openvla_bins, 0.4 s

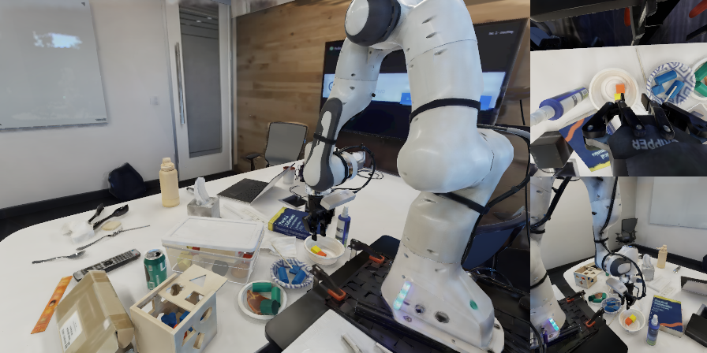R 195 215 937, 7 96 27, -81 22 -55, 42. Camera 633, 4 -94 -33

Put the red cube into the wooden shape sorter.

138 135 139 127 120 127 120
